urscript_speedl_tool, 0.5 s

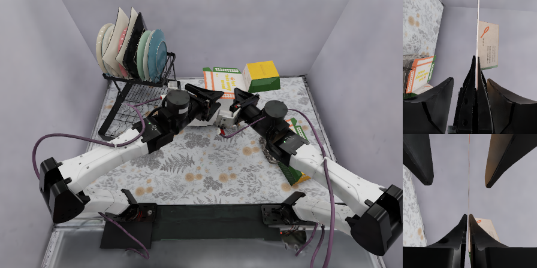R 103 512 472, -62 3 78, 12 -98 13, 2. L 41 508 440, 54 22 81, 16 -97 16, 45. Camera 849, -2 86 52, 100 2 0

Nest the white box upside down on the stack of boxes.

speedl(in_tool([0.000, 0.000, 0.000, 0.00, 0.00, 0.00]), a=5) # right
rq_move(255) # right
speedl(in_tool([-0.001, -0.002, 0.038, 0.00, -0.01, 0.01]), a=5) # left
rq_move(167) # left
